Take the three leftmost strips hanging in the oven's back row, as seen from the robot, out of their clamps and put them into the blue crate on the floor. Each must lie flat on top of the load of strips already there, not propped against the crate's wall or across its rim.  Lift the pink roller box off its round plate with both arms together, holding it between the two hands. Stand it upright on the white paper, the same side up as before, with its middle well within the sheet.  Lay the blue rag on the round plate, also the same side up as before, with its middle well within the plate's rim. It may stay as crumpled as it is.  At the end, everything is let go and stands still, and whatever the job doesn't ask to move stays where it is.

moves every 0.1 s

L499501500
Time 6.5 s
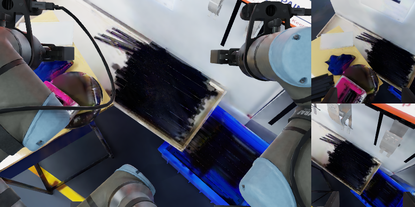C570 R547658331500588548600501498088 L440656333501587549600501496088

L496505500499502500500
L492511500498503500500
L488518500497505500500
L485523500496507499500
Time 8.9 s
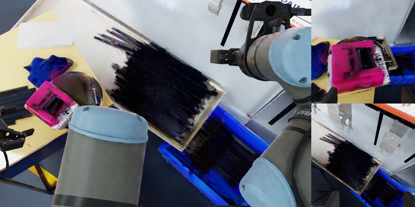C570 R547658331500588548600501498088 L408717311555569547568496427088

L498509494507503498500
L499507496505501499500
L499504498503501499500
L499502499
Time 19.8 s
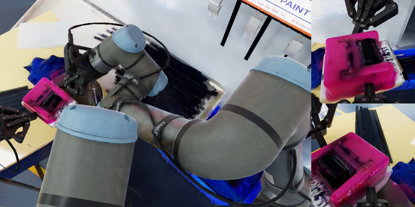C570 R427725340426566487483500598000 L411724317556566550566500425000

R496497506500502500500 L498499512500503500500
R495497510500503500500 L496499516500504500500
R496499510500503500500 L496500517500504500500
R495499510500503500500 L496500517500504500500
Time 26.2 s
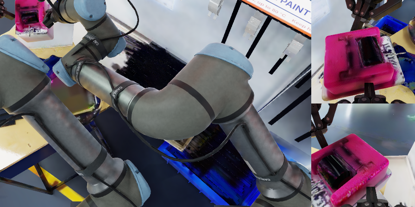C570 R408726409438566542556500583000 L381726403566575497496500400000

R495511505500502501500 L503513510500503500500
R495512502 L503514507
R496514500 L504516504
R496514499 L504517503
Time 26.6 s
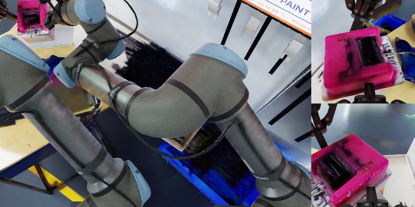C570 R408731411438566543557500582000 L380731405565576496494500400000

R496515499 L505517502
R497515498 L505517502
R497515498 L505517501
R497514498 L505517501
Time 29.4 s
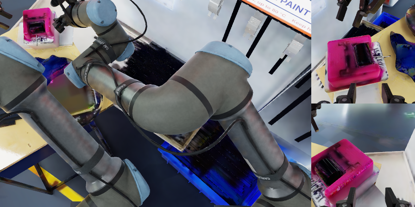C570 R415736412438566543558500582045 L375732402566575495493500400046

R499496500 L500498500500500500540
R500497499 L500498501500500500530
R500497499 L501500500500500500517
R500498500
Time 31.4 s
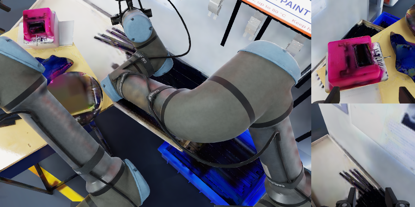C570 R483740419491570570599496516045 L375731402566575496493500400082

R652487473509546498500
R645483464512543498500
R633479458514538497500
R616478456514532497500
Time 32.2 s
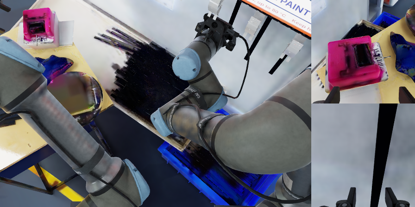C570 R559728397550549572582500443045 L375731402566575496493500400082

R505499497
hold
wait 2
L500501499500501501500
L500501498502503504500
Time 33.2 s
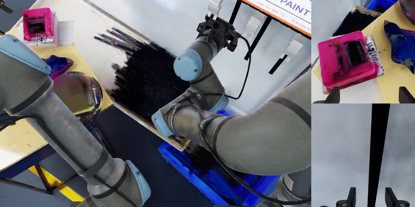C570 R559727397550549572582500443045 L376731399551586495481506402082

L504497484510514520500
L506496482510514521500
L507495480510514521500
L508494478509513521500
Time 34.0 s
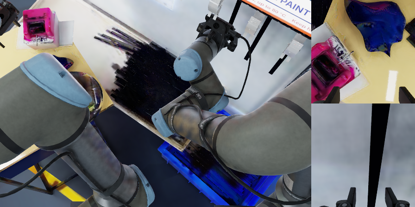C570 R559727397550549572582500443045 L381727385504600506450507414082

L504497490502504507500
L502499495501502503500
hold
hold
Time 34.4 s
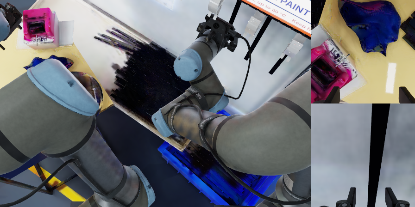C570 R559727397550549572582500443045 L382727383499600507447506415082

hold
hold
L503505498500501501500
L513515491501502505500
L525527481503504509500
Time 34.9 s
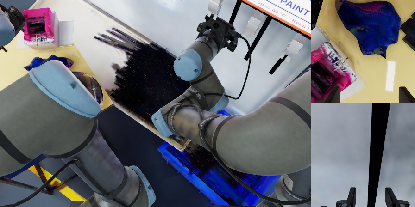C570 R559727397550549572582500443045 L385730381496600508446504416082

L533533473504505512500
L532530471504505512500
L524520477503503509500
L511509488501501504500
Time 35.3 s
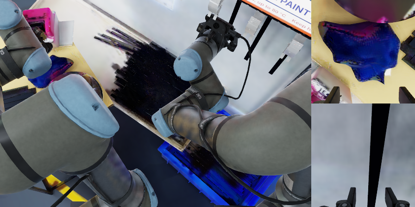C570 R559727397550549572582500443045 L395740372483598512441500419082

L503502497
hold
hold
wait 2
L498506501
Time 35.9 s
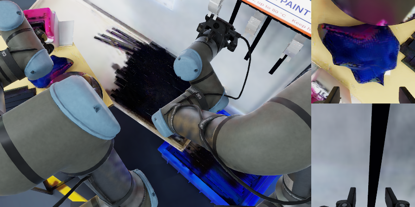C570 R559727397550549572582500443045 L395740372483598512441500419082

L496512502
L495515502
L495515501
L496516501
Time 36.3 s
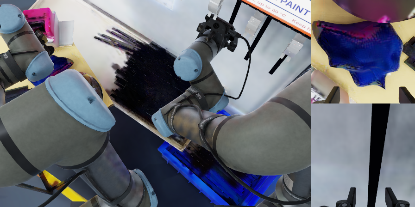C570 R559727397550549572582500443045 L394745373483598512441500419082

L496515501
L496516501
L496516501
L496516501
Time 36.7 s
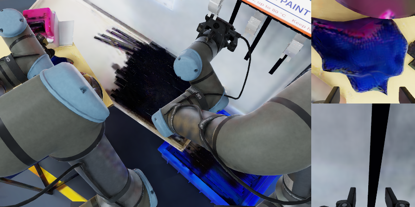C570 R559727397550549572582500443045 L393750373483598512441500419082

L496515501
L496516501
L497515501
L497516501
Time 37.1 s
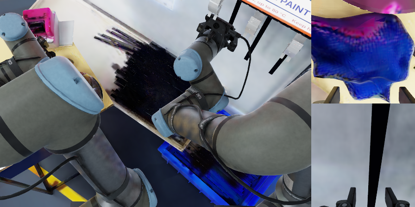C570 R559727397550549572582500443045 L392755374483598512441500419082

L497516501
L497516501
L498509501
L499504500
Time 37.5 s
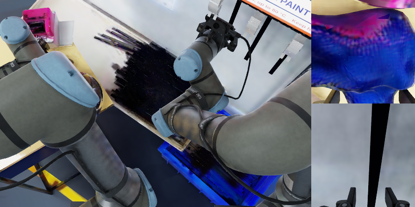C570 R559727397550549572582500443045 L391760375483598512441500419082

L499501500500500500460
L500501500500500500460
L500501500500500500460
L500500499500500500460
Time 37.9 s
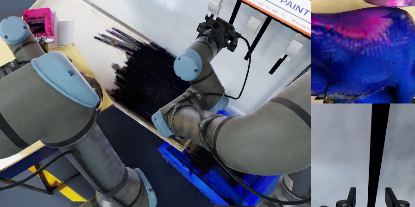C570 R559727397550549572582500443045 L391760375483598512441500419064

L500501499500500500460
L500501499500500500460
L500501499500500500460
hold
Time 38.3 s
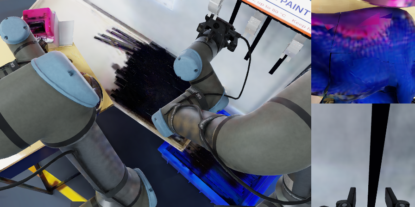C570 R559727397550549572582500443045 L391760375483598512441500419064

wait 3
L500495499499500498490
L500489500498500497490
L499485500498499497490
L498483501497499496490
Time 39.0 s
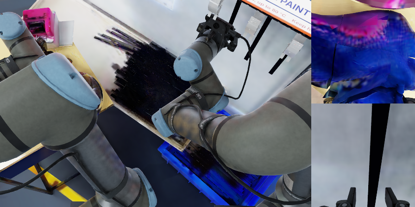C570 R559727397550549572582500443045 L391757374486599510441500419063

L499483500496500494490
L499484501495500493490
L500484500495500494490
L499483500495500494490
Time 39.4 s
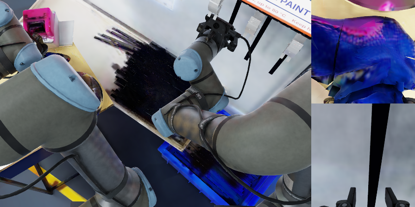C570 R559727397550549572582500443045 L391752374495600503442500419063

L499484500496500495490
L499484501497500495490
L500483501497500495490
L499483501497500495490
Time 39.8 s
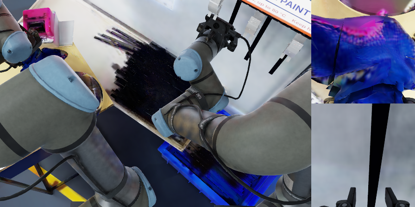C570 R559727397550549572582500443045 L391746374502600498441500419063

L499483500497500495490
L499483500496500495490
L499484500497500496490
L499484501497500496490
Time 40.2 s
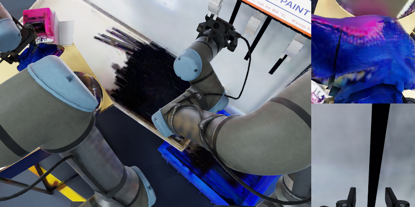C570 R559727397550549572582500443045 L391741374508599494441500419063

L500486499496500495490
L499485501496500495490
L499492500498500497490
L499497500
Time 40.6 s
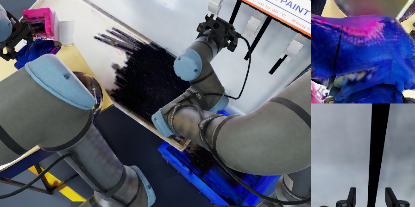C570 R559727397550549572582500443045 L391737374513599490441500419063

hold
hold
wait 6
L504500496
L508501492500502500490
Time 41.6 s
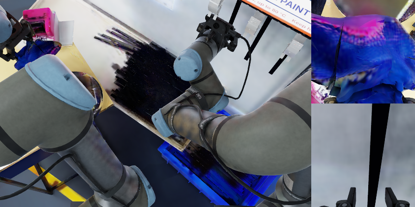C570 R559727397550549572582500443045 L392737373513599491441500419063

L511501489
L511501489500503500490
L512501489500503501490
L511501489500503501490
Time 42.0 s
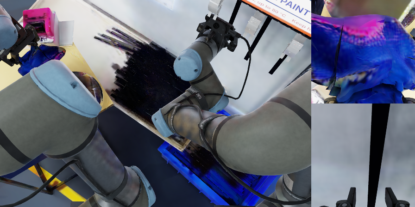C570 R559727397550549572582500443045 L396737369512599490439500421063

L512501489500503500490
L511501489
L512501490500503500490
L511501490
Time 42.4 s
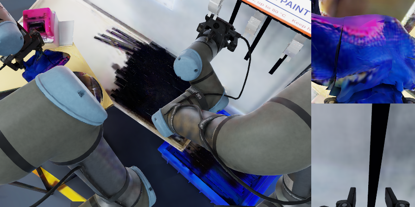C570 R559727397550549572582500443045 L400737365512599490436500423063

L512501489500504500490
L511501489500503500490
L512501489500503500490
L512501489500503500490
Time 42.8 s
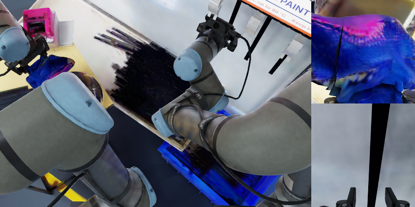C570 R559727397550549572582500443045 L404738361512599490434500425062

L511501489
L511501489500503500490
L511501489500503500490
L512501489500503500490
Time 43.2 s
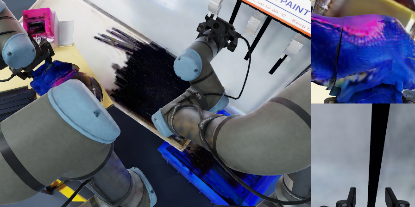C570 R559727397550549572582500443045 L408738357512599489431500428062

L512501489500503500490
L512501489
L511501489500503500490
L511501489500503500490
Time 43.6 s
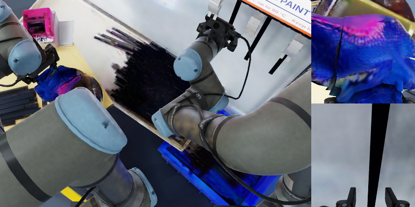C570 R559727397550549572582500443045 L412738353511599489429501430062

L511501489500503500490
L512501489500503501490
L511501489
L512501489500503500490
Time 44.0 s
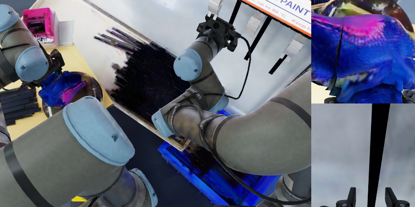C570 R559727397550549572582500443045 L416739349510599489427500432062

L511501489499503500490
L512501489500503500490
L512501488500503500490
L511501489
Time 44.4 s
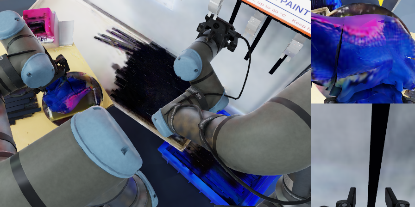C570 R559727397550549571582500443045 L420739345510599488424500435062

L508506494499503500490
L505512497
L500515503
L497515505
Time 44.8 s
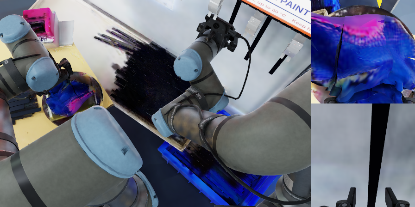C570 R559727397550549571582500443045 L421743344510599488423500436062

L495513508
L497508505
L498504503
L500501500500501500526
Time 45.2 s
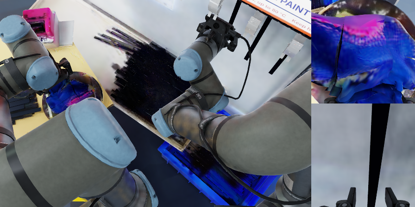C570 R559727397550549571582500443045 L420745346510599488423500436062

L500501500500501500526
L500501500500501500526
L500501500500500500520
L500500500500500500507
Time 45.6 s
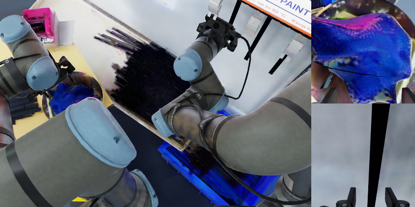C570 R559727397550549571582500443045 L420745346510599488422500437088

hold
hold
hold
hold
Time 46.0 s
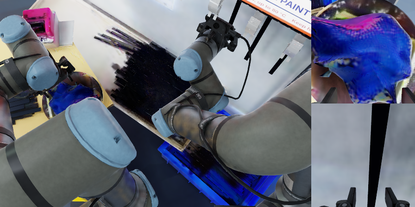C570 R559727397550549571582500443045 L420745346510599488422500437088

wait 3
L500494500
L500488500
L500483501
L499483501
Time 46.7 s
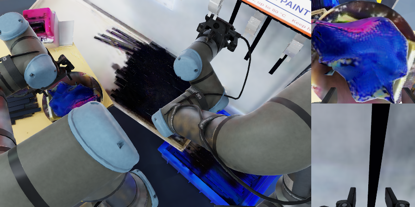C570 R559727397550549571582500443045 L420741346510599487422500437088

L499483501
L500483501
L500483500
L500483500
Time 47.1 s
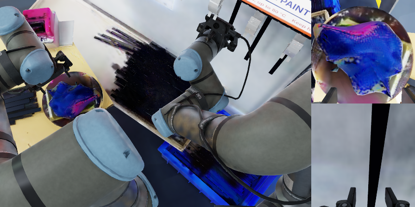C570 R559727397550549571582500443045 L420736346510599487422500437088

L500483500
L499482501
L500482501
L500482501
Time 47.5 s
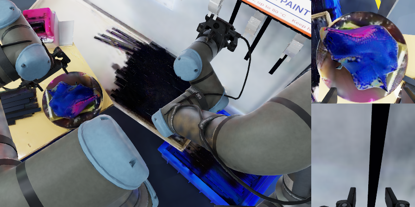C570 R559727397550549571582499443045 L420730346510599487422500437088

L500483500
L500483501
L500483501
L499489501
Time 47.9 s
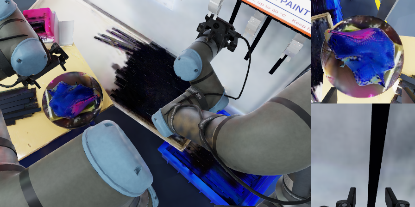C570 R559728397550549571582499443045 L420724346510599487422500437088

L500494500
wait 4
R502503499
R504506498
R506508501
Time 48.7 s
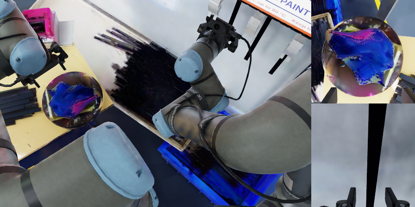C570 R560729397550549572582500443045 L420723346510599488422500437088

R506507505
R506506508500500500489
R505506508500500500489
R503504505500500500490
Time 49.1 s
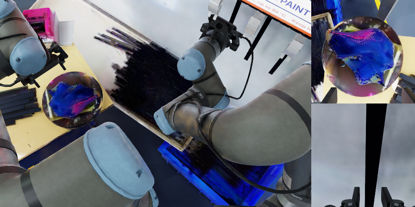C570 R562731399550549571582499443034 L420723346510599488422500437088

R501502503500500500466
R500500501500500501466
R500500501500500501468
R499500500500500500485
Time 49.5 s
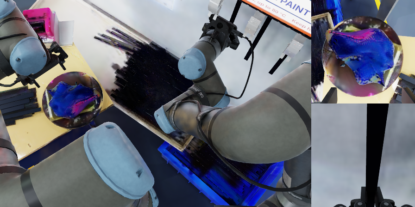C570 R563731399550549571582500443014 L420723346510599488422500437088

R499499500501500500486
R499499500501500500486
R500499500500500500486
hold
